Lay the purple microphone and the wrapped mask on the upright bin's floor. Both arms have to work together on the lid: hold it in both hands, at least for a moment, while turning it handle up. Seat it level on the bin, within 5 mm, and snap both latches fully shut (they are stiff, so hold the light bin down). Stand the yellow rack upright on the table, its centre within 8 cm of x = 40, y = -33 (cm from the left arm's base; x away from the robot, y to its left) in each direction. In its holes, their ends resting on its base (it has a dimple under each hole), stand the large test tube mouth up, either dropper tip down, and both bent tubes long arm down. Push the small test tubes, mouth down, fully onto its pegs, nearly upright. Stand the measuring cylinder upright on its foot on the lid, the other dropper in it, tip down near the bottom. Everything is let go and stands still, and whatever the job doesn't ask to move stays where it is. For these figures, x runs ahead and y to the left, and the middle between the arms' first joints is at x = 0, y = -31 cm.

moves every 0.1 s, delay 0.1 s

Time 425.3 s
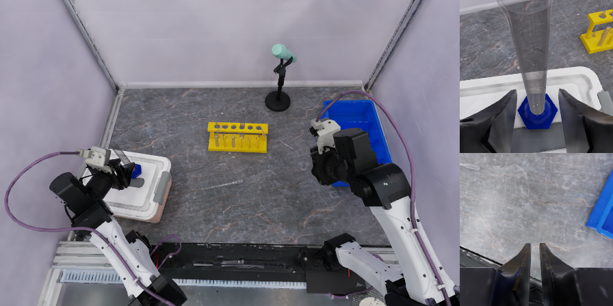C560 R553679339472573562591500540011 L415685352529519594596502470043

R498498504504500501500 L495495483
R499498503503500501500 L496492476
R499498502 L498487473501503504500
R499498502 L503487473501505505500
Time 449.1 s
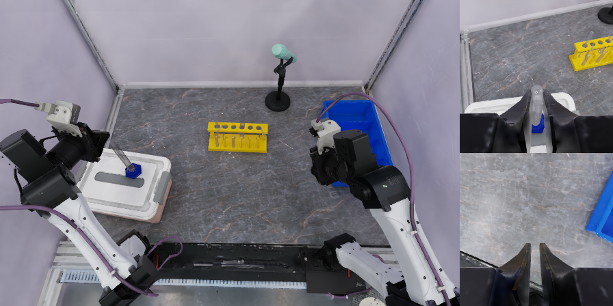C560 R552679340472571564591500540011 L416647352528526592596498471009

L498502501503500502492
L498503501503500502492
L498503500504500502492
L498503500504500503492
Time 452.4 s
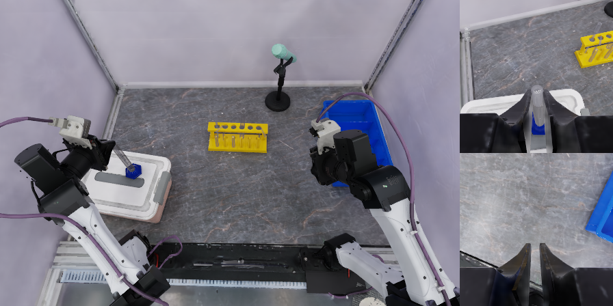C560 R552679340472571564591500540011 L415657352528524593596501471010

hold
L500500500499500499495
hold
hold
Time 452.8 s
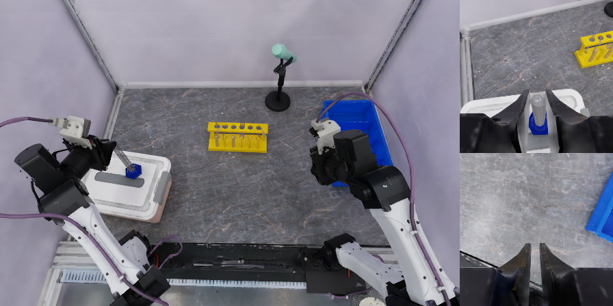C560 R552679340472571564591500540011 L415657352528524593596501471015

hold
L500500500500500500511
L500499499500500500511
L501498499501500501508
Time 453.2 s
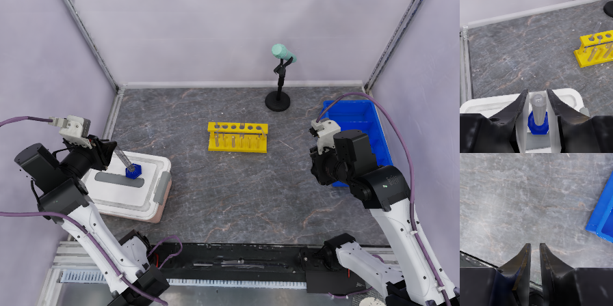C560 R552679340472571564591500540011 L415658352528524593596500471021

L501498499
L501498499
L501498499
L501498499501500501508
L501498500501500501508
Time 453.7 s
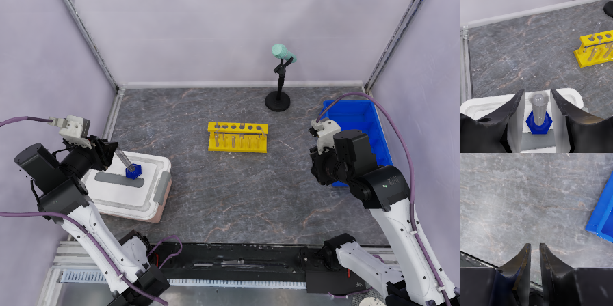C560 R552679340472571564591500540011 L415658352528524593596500471026

L501498500501500500506
hold
hold
hold
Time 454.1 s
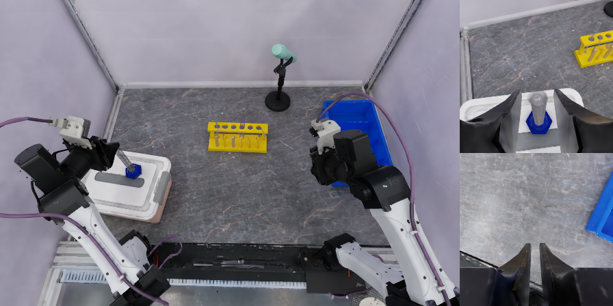C560 R552679340472571564591500540011 L415658352528524593596501471033

hold
L500498501
L500493500
L500488500
L500480499
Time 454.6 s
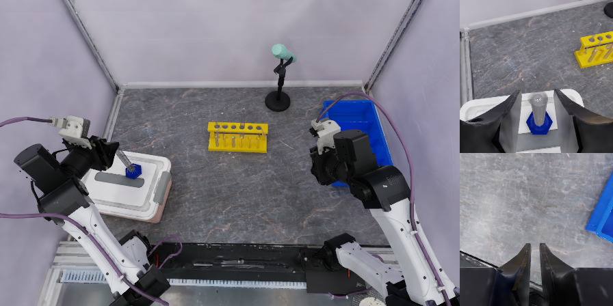C560 R552679340472571564591500540011 L415657352527523593596501472033

L499477499
L497480492498500500500
L495483485497500501500
L495490480498500502500
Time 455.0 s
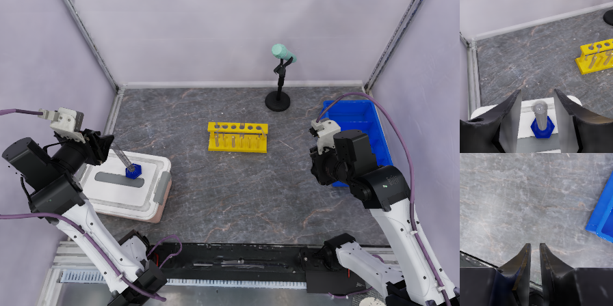C560 R552679340472571564591500540011 L414647351526521594596505472033

L498495480498502502500
L502501483498504501500
L504503486498504500500
L504503489498504500500
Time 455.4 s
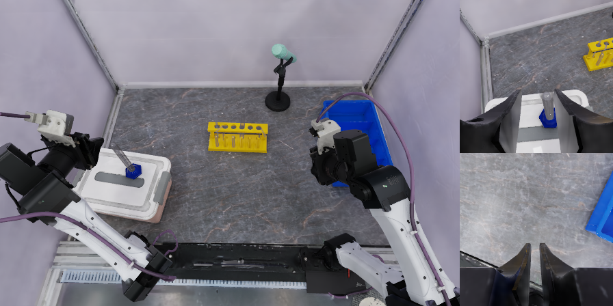C560 R552679340472571564591500540011 L412643346523522595596510475033

L504503490498504499500
L504502490499503500500
L503502491499503499500
L503503491499503498500
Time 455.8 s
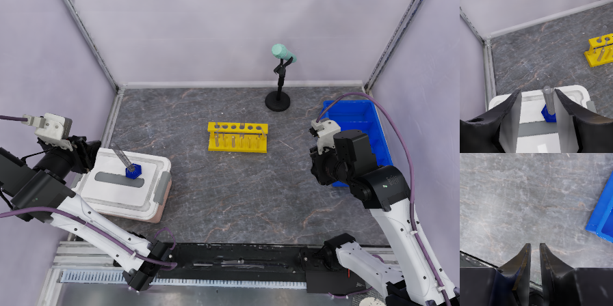C560 R552679340472571564591500540011 L411642343523523595596513474033

L505502494499503498500
L505503496499503497500
L507504498499503496500
L506503498499503497500
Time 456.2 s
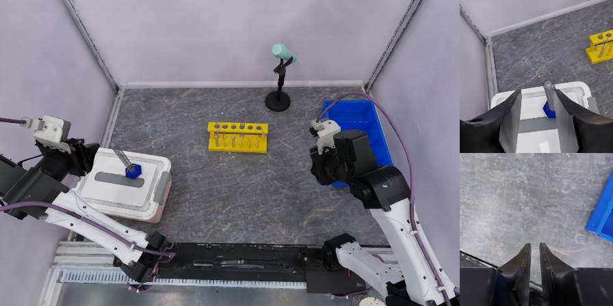C560 R552679340472571564591500540011 L411642342523523594595514473033

L504502499500502497500
L504501499500502497500
L502502500500501496500
L501502500500501497500
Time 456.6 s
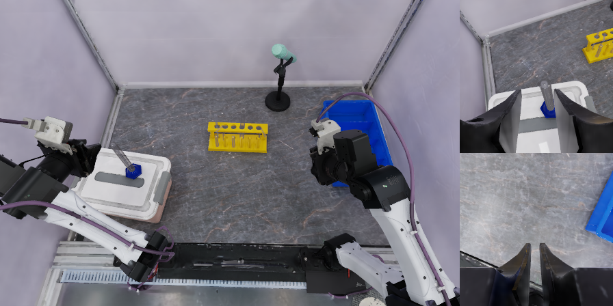C560 R552679340472571564591500540011 L412642342525523594595513472033

hold
hold
hold
hold
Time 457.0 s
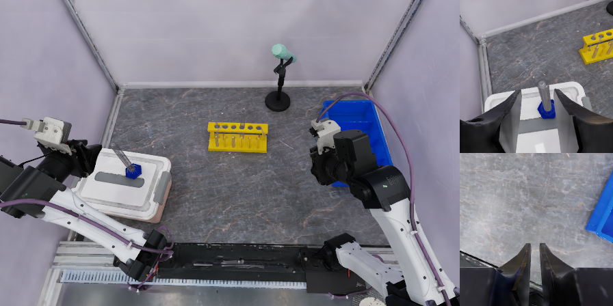C560 R552679340472571564591500540011 L412643342526523594595511471033

hold
hold
hold
hold
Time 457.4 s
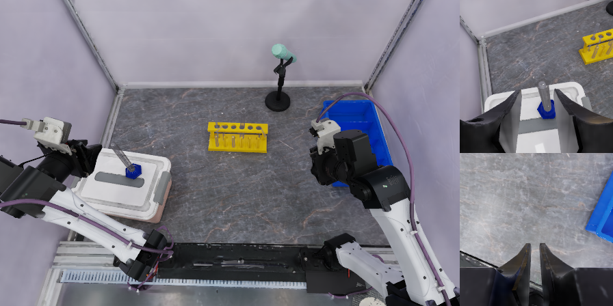C560 R552679340472571564591500540011 L412643342526523594595511471033

hold
hold
hold
hold
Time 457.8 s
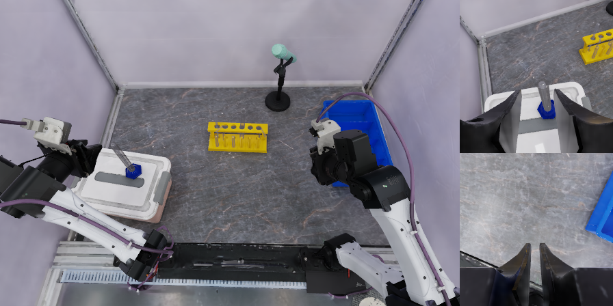C560 R552679340472571564591500540011 L412643342526523594595511471033

hold
hold
hold
hold
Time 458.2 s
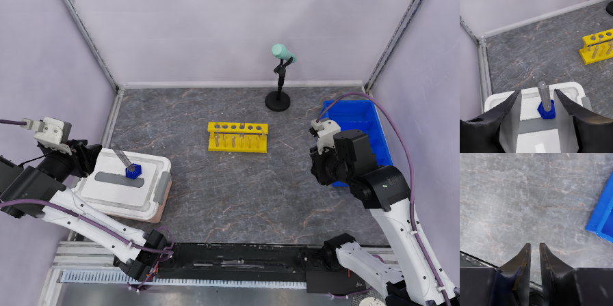C560 R552679340472571564591500540011 L412643342526523594595511471033

done
